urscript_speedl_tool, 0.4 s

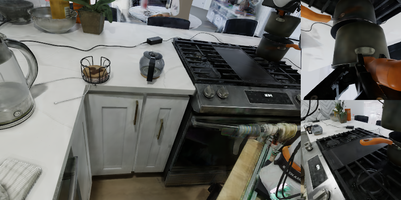R 725 134 1035, 55 67 50, -68 1 73, 27. Camera 461, 9 62 78, 99 -14 0

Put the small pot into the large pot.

speedl(in_tool([-0.019, -0.037, 0.055, 0.01, -0.01, 0.02]), a=5)
rq_move(255)
